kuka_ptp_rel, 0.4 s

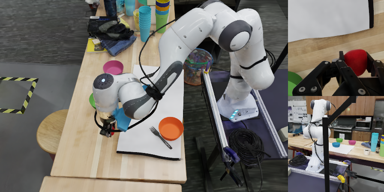R joints 10 25 7 -105 -4 133 41, 630 180 90, 3 1 -100, 38 92 2, 41. Camera 515 693 1012, -4 -60 -80, -100 7 0

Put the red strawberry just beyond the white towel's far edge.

PTP_REL {A1 0.67, A2 7.64, A3 -1.10, A4 8.15, A5 0.17, A6 -0.67, A7 4.75}
GRIP(0.8)
